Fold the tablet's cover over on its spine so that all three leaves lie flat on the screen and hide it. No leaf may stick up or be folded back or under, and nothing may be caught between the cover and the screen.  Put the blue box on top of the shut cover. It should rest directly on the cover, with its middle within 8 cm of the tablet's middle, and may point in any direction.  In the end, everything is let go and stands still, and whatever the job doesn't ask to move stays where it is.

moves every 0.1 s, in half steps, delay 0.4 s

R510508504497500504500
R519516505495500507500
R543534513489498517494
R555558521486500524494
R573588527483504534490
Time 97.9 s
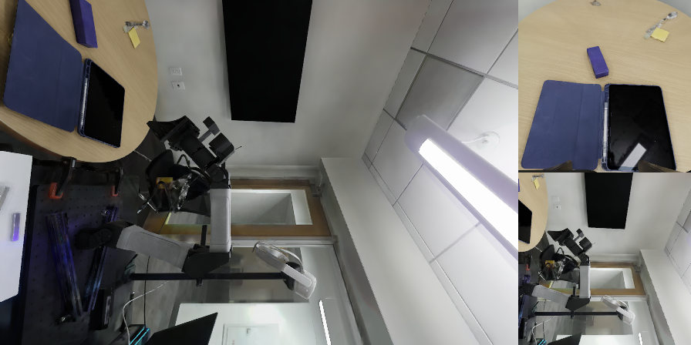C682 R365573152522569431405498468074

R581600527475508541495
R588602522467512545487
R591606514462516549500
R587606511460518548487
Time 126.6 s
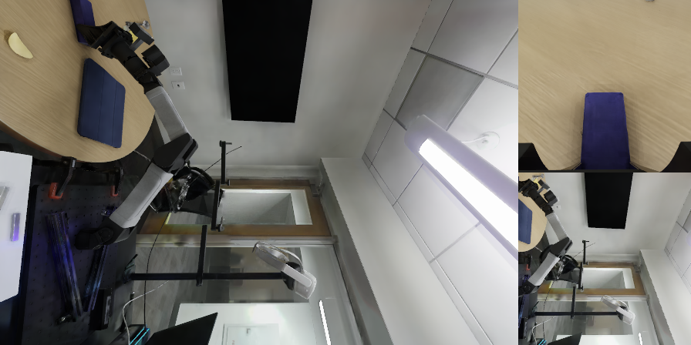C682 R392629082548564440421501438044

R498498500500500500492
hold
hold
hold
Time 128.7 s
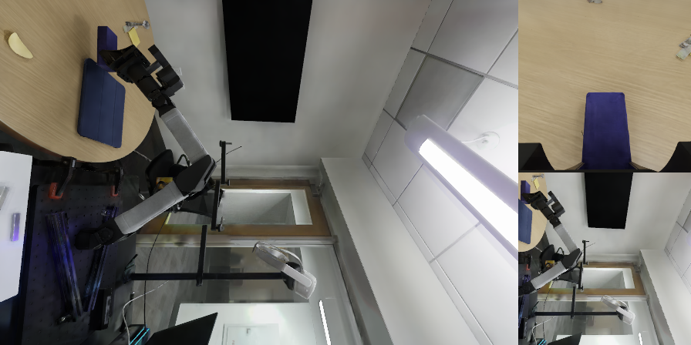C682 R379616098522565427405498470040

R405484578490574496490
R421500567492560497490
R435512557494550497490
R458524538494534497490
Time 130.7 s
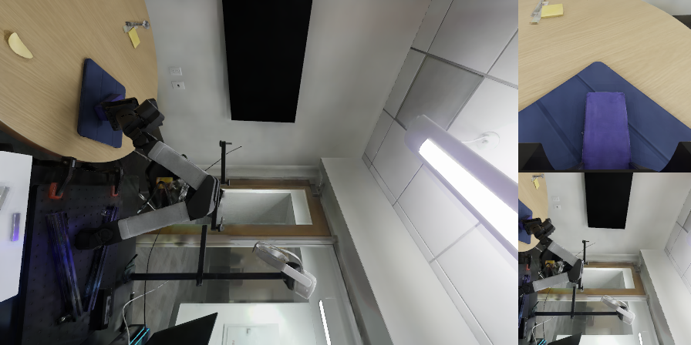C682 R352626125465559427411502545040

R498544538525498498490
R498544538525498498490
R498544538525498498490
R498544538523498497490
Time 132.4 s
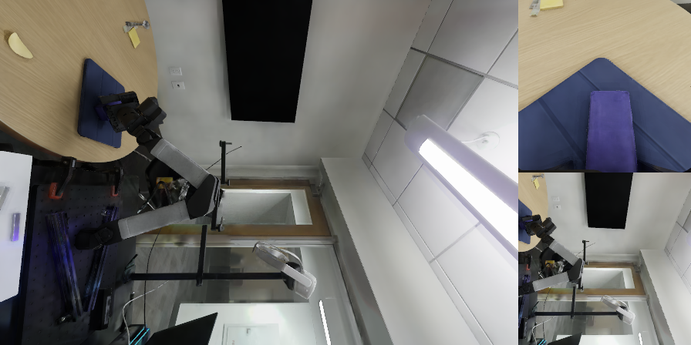C682 R353626125468564430410503544071

R536374552488502498500
R541376565488504498500
R534392570490506500500
R526406569492508501500
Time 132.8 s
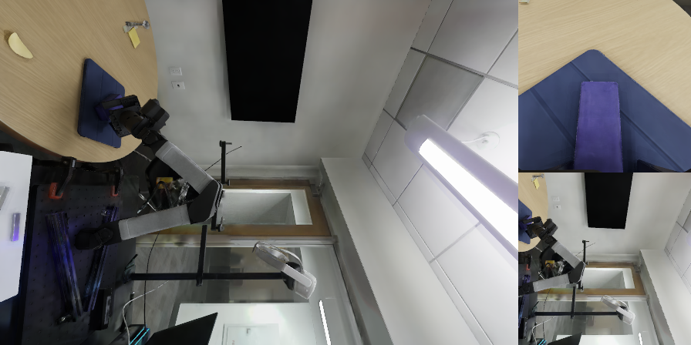C682 R352623131467568435411499545071

R509430544494508501500
R497448522494508501500
R491460503492508501500
R494462497490506500500
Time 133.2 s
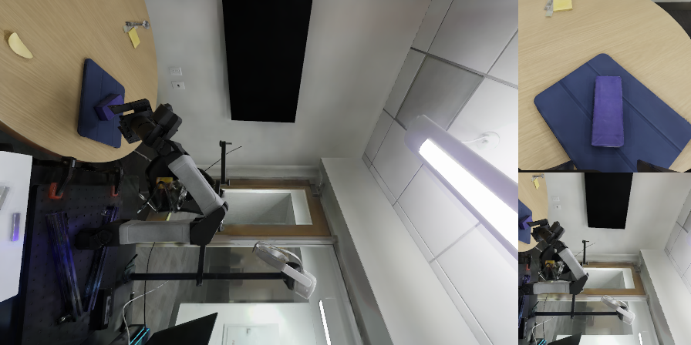C682 R360609141469567433409501542071

R497458491486506498500
R498458488486506498500
R500460488486504498500
R500470490488502498500
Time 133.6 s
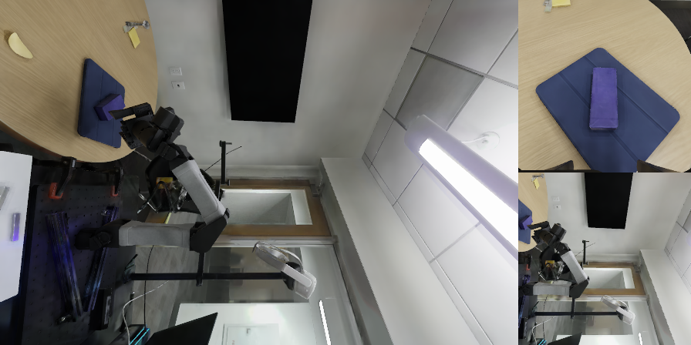C682 R361606146467569435410498543071

R501486496494500499500
hold
R502504498
R502504498
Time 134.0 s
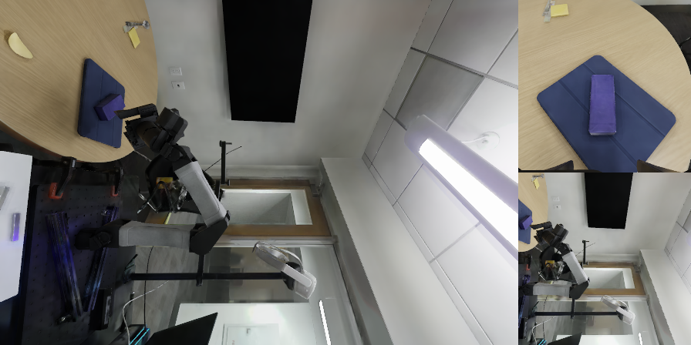C682 R361602145466566433411501546071

R502504498
R502504498
R502504498
R502504498
R502504498
R502504498
R502504500
R502504500
R502506502
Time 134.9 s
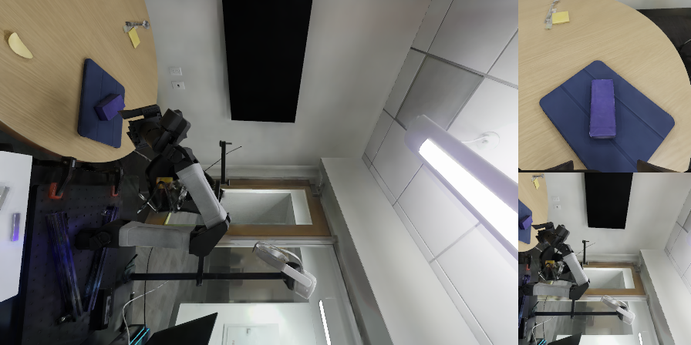C682 R360601145466564432411502546071

R502504502
R502506502
R500506502
R500504502
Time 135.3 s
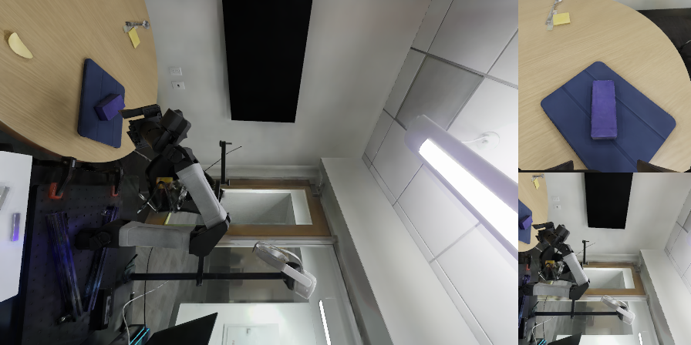C682 R361600145466564431411502546071

R502504502
R502504502
R500504502
R500504502
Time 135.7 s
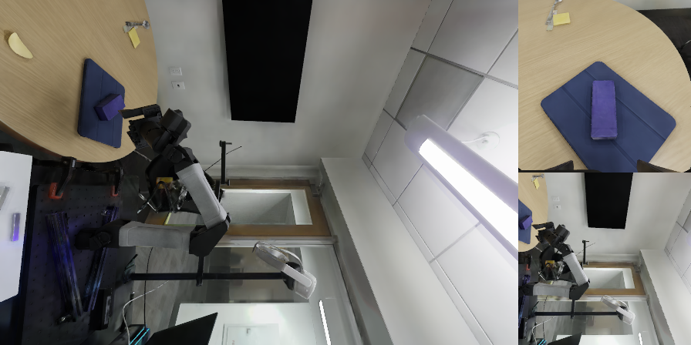C682 R361600145466564431411502546071

R500504502
R500504502
R500504502
R500504502
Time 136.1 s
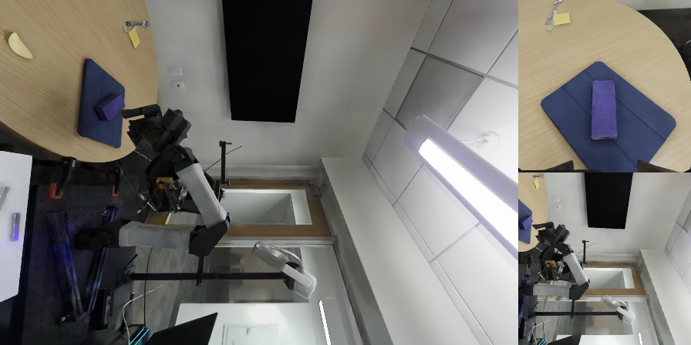C682 R361600145466564431411502546071

R500504502
R500504502
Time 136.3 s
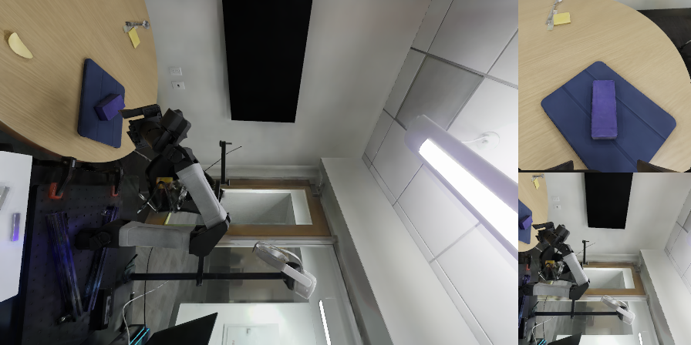C682 R361600145466564431411502546071

done
